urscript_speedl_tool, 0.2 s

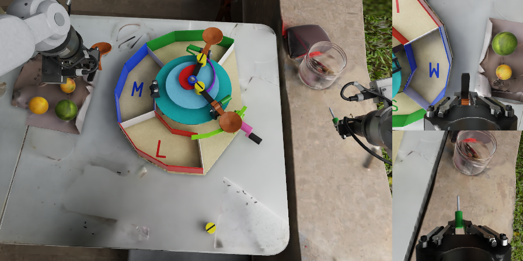R 358 769 319, -1 92 40, 98 -8 20, 14. L -266 746 472, 2 96 29, -100 1 2, 14. Camera 896, 0 93 37, 100 0 0

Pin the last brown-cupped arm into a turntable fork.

speedl(in_tool([0.000, 0.000, 0.000, 0.00, 0.00, 0.00]), a=5) # right
rq_move(255) # right
speedl(in_tool([-0.099, -0.055, -0.015, 0.09, -0.24, -0.46]), a=5) # left
rq_move(255) # left
